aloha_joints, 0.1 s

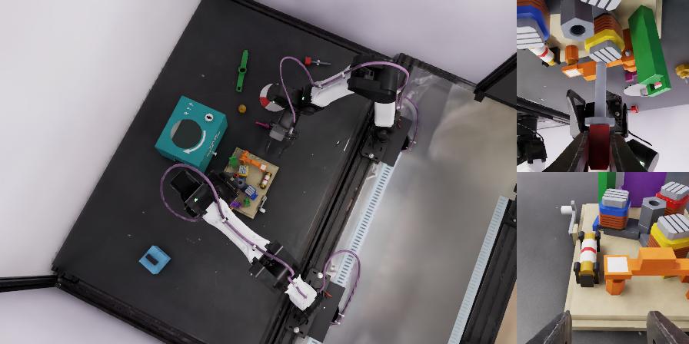R joints 14 107 44 6 -64 -55, 299 -76 61, 2 93 -37, 100 -1 3, 40. L joints -17 118 103 -69 43 -90, 364 72 149, -14 -68 -72, 95 -30 10, 11. Camera 192 275 1369, 9 -20 -98, -90 -43 0
[-0.290, 2.064, 1.791, -1.202, 0.750, -1.564, 0.12, 0.246, 1.859, 0.771, 0.109, -1.119, -0.964, 0.46]

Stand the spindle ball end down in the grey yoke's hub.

[-0.289, 2.086, 1.776, -1.238, 0.795, -1.591, 0.00, 0.246, 1.859, 0.771, 0.109, -1.119, -0.964, 0.46]
